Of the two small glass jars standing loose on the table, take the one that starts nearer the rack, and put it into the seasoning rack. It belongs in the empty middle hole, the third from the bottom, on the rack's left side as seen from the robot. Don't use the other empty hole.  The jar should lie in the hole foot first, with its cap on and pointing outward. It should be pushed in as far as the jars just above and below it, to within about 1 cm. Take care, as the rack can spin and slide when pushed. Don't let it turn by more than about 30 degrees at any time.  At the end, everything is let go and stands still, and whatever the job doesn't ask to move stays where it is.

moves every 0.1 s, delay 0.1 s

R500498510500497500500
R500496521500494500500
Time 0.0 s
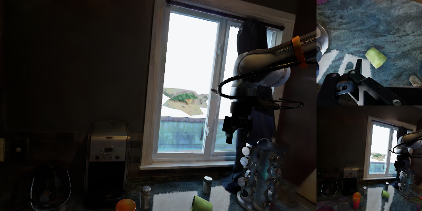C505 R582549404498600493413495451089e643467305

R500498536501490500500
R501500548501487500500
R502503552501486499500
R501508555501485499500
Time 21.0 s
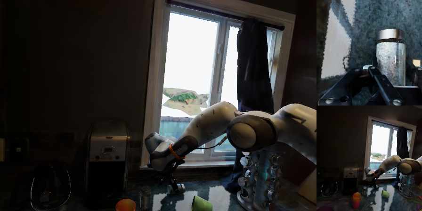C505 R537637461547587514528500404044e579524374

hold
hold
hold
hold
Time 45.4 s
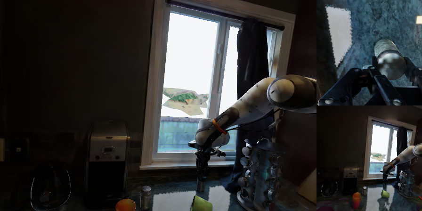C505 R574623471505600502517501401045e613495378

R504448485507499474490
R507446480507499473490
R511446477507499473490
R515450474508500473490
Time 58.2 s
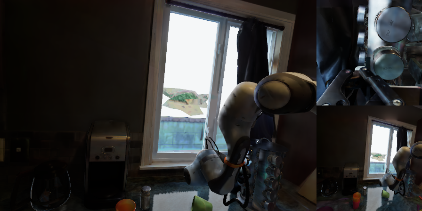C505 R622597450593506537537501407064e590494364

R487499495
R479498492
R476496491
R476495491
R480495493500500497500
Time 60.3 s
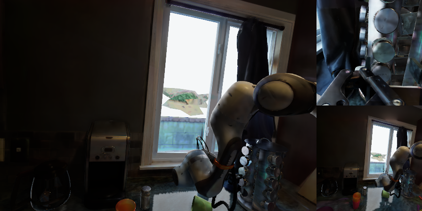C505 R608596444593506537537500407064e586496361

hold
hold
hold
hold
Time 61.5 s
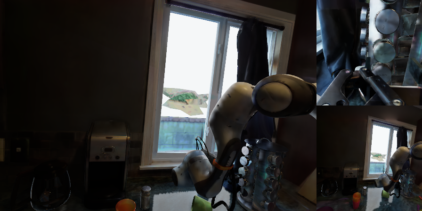C505 R608596445593505537537500407064e586496361

hold
hold
hold
hold
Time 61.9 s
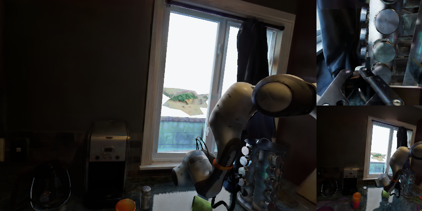C505 R608596445593505537537500407064e586496361

done
